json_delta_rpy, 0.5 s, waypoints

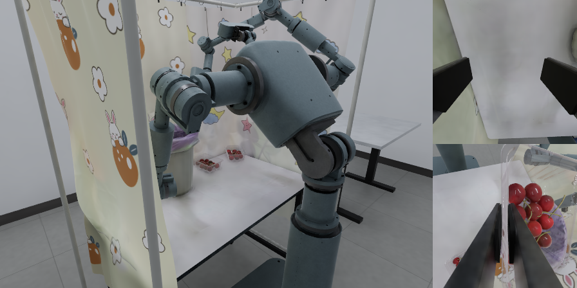R 419 2 417, -40 48 -78, 37 86 34, 6. L 449 410 139, -1 -1 -100, 0 -100 1, 88. Camera -549 720 665, 72 -60 -34, -64 -77 0

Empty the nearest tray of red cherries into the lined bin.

{"right": {"position": {"x": -31.9, "y": 91.2, "z": 15.8}, "rotation": {"roll": 9.2, "pitch": 50.1, "yaw": -17.1}, "grip": 0.03}}
